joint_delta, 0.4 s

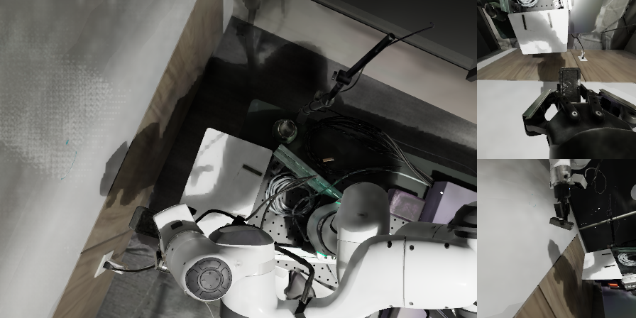R joints 18 -37 4 -149 -9 129 27, 405 133 403, 35 -1 -94, 2 100 -1, 50. Camera 305 -14 1545, 1 -4 -100, -93 -37 0

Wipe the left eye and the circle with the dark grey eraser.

R511573479495533491472460
